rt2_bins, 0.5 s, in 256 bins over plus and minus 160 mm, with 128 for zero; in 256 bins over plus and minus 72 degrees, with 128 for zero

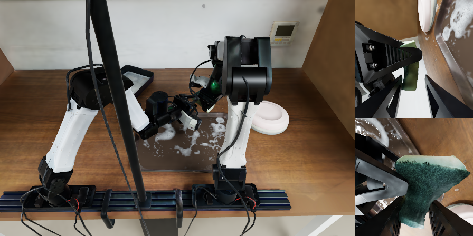R 335 -228 106, 4 16 -99, 79 -61 -7, 44. L 350 -177 116, 62 -78 -7, 6 14 -99, 45. Camera -318 -102 693, 71 -1 -71, -1 -100 0

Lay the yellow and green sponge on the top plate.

0 139 34 125 121 130 144 255 93 154 129 137 145 107 134
